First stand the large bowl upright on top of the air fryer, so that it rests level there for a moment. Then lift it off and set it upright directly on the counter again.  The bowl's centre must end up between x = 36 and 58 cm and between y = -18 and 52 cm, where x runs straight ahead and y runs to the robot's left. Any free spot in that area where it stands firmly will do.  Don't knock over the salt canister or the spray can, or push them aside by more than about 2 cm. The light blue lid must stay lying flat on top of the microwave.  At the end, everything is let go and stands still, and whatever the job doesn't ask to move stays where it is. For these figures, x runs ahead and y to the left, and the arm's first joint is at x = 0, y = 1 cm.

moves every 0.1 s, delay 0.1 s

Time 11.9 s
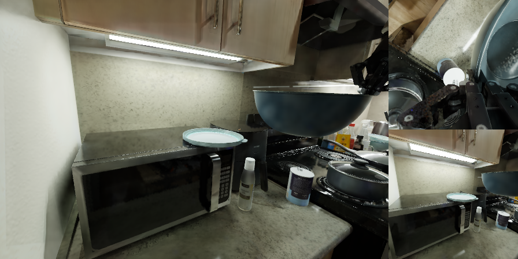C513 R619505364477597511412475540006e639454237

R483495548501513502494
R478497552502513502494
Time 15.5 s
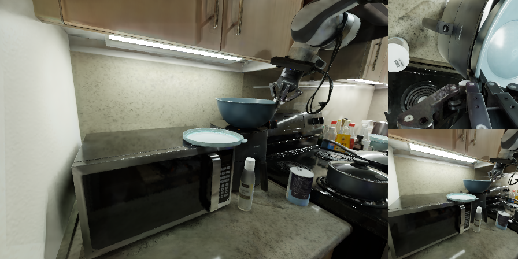C513 R588516418481596522433471568006e626452286

R498502500
hold
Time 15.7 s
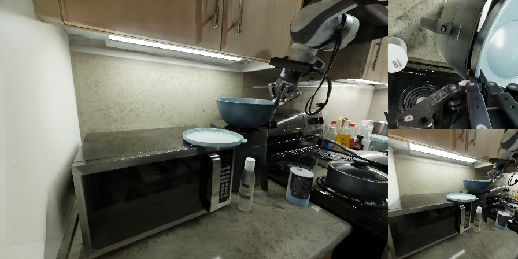C513 R588516418481596522433471568006e626452286

hold
hold
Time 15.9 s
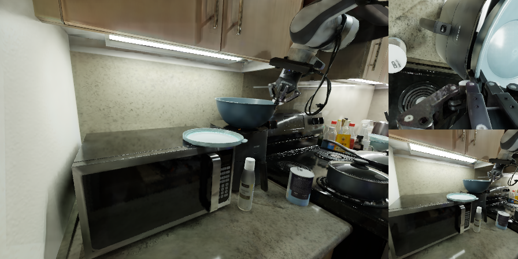C513 R588516418481595522433470568006e626452286

hold
hold
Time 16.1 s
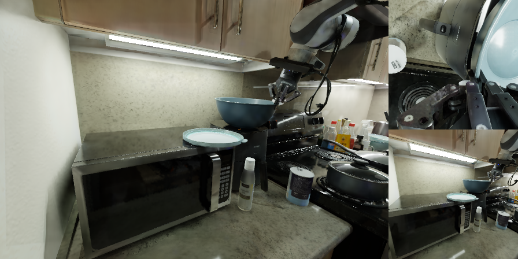C513 R588516418480595522434470569006e626452286

hold
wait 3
R501500498500500500540
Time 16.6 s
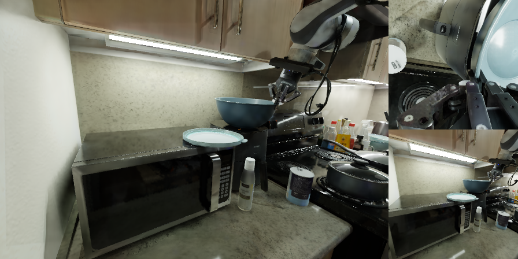C513 R588516418480595522434470569006e626452286

R501500498500500500540
R501500498499500500540
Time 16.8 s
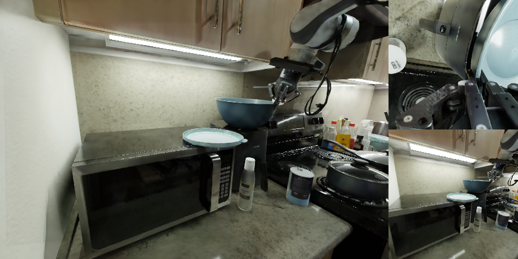C513 R588516418480595523434470569018e626452285

R501501498499500500532
R501501498499500500523
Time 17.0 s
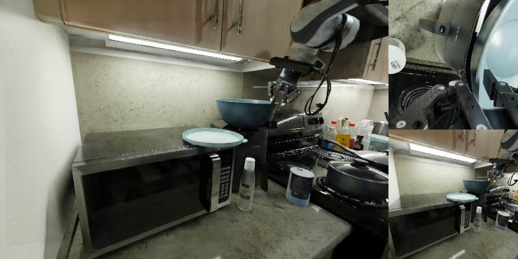C513 R588516418480595523434470569036e626452285

R501501498499500500514
R501501498
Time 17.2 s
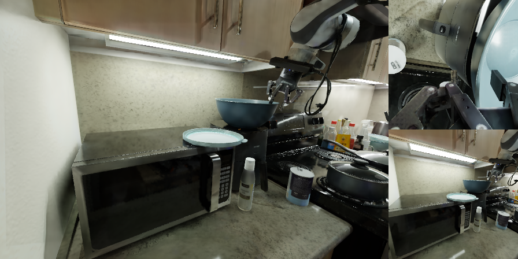C513 R588516418480595523434470569051e626452285

hold
hold
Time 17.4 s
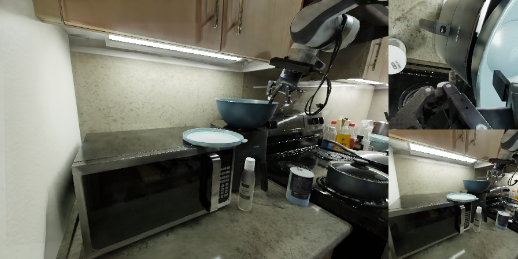C513 R588516418480595522434470569051e626452285

hold
hold
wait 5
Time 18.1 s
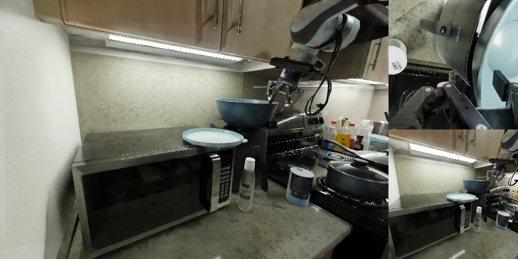C513 R588516418480595522434470569051e626452285

hold
hold
R500500501500500500460
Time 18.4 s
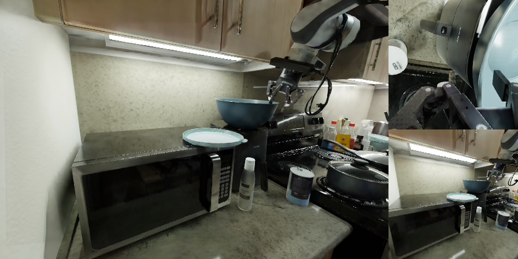C513 R588516418480596522434470569051e626452285

R500500501500500500460
R500500501500500500460
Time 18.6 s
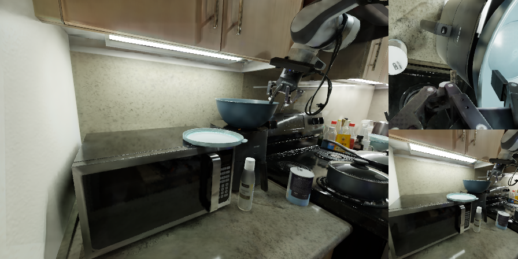C513 R588516418480596522434470569037e626452285

R500500501500500500463
R500500501500500500473
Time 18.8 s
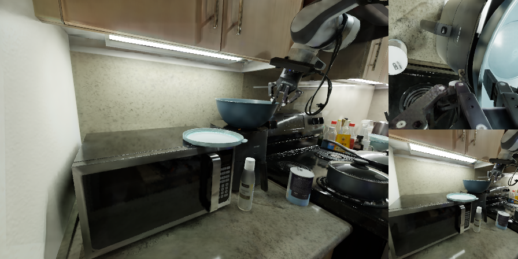C513 R588516418480596522434470569017e626452285

R500500501500500500483
R501500501500500500492
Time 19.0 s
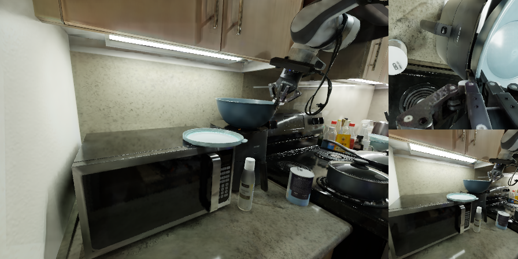C513 R588517417480596522434471569006e626452285

R500499502501500500494
R500499502501500500494
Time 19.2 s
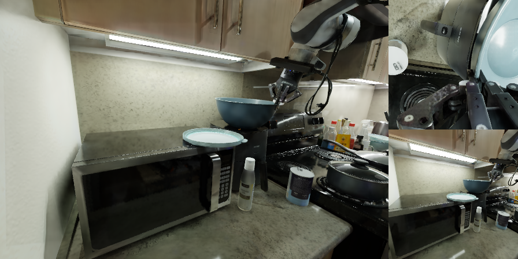C513 R588517417480596522434471569006e626452285

R500499502501500500494
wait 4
R500494501
R501488500
R502481497
R504475494
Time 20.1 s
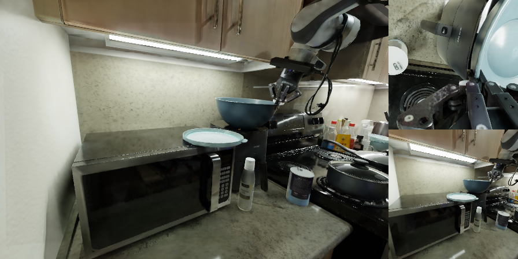C513 R588516417480595522434470569006e626452285

R503478494
R503483495
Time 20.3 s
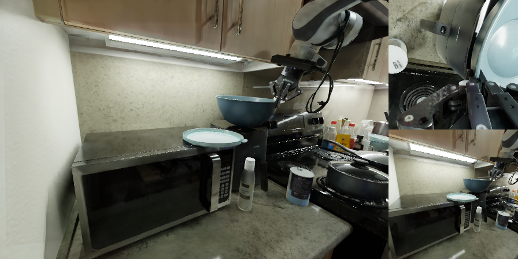C513 R589513417480595523434469569006e626452284

R502490497
R501494498
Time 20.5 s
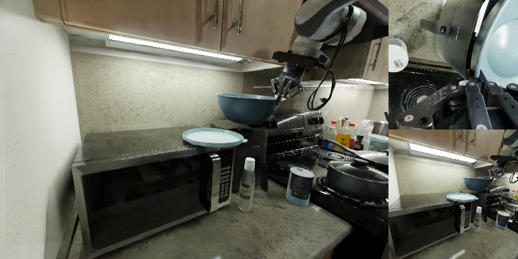C513 R589511416480595523434469569006e627452283

R501495499
R501495499
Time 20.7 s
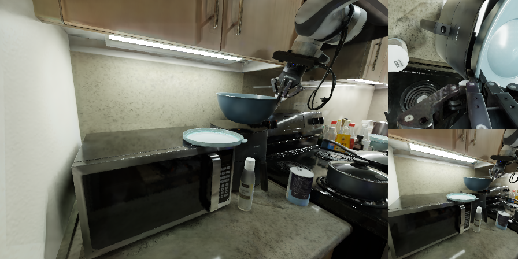C513 R589511416480595523434469569006e627452283

R501495500
R501496501
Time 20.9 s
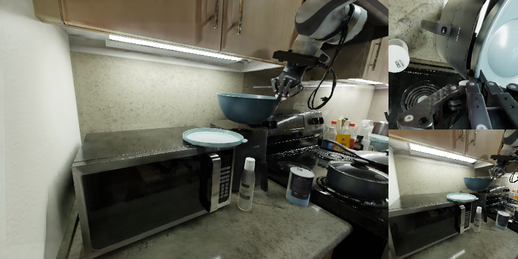C513 R589511416480595523434470569006e627452283

R501498501
hold
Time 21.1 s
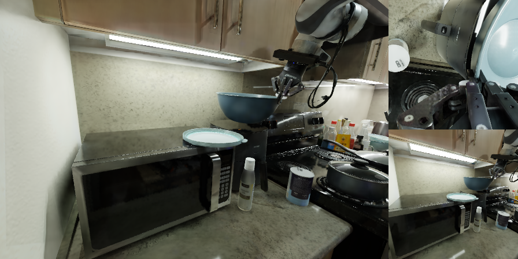C513 R589510416480595522434470569006e627452283

hold
hold
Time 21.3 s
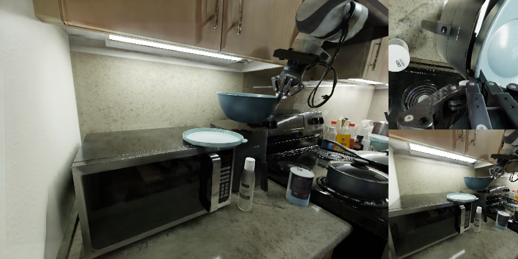C513 R589510416480595522434470569006e627452283

hold
hold
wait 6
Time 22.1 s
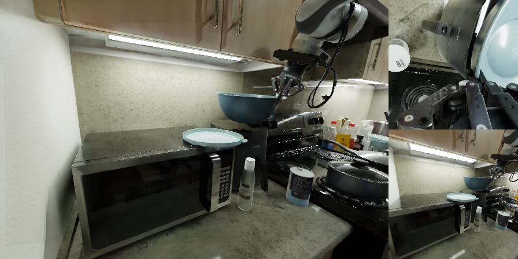C513 R589510416480595522434470569006e627452283

R504493492
R508486483
R514484470
R519484458
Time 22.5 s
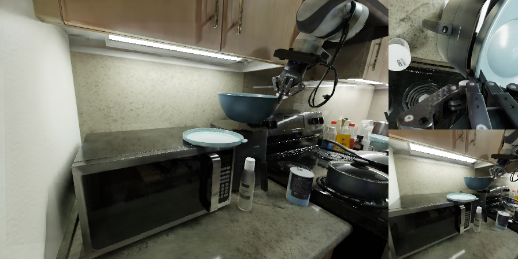C513 R590508414480595522434470569006e627451281

R521488451
R525493446500496500494
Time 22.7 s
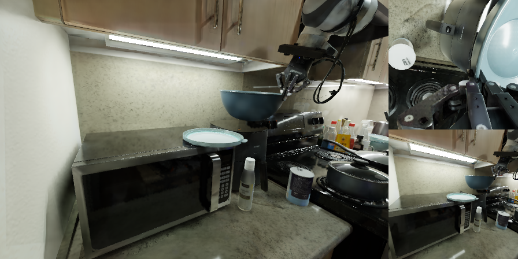C513 R593505410480595522435470570006e628450277

R527498444500493499494
R529501444500491499494
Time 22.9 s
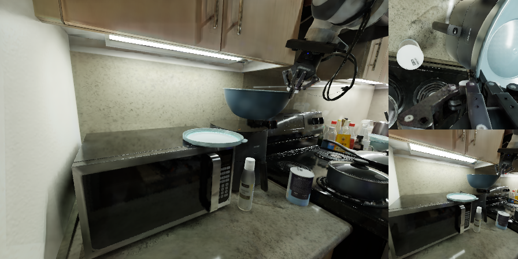C513 R597504404481596521433471569006e630450271

R522503455500493500494
R522503456500490500494
